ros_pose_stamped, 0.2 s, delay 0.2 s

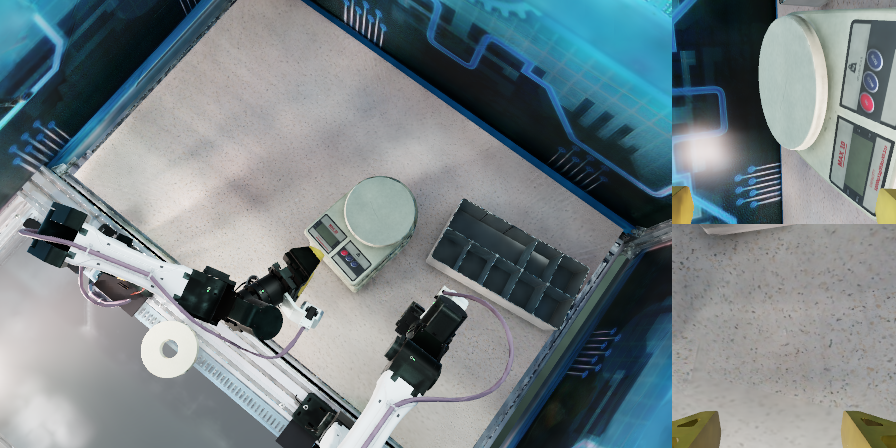R 291 -305 152, 41 0 -91, 0 -100 0, 44. L 234 -63 227, 87 -25 -41, -42 2 -91, 70. Camera 138 -195 1281, 17 13 -98, 62 -79 0
right_pose: {position: {x: 0.2905, y: -0.3048, z: 0.1519}, orientation: {x: -0.978, y: 0.001, z: -0.207, w: 0.000}}
right_gripper: {position: 0.0435}
left_pose: {position: {x: 0.2343, y: -0.0628, z: 0.2269}, orientation: {x: -0.536, y: 0.648, z: -0.447, w: 0.304}}
left_gripper: {position: 0.0696}

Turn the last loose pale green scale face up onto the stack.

right_pose: {position: {x: 0.2906, y: -0.3049, z: 0.1518}, orientation: {x: -0.978, y: 0.001, z: -0.207, w: 0.000}}
right_gripper: {position: 0.0439}
left_pose: {position: {x: 0.2315, y: -0.0646, z: 0.2339}, orientation: {x: -0.538, y: 0.652, z: -0.450, w: 0.289}}
left_gripper: {position: 0.0702}
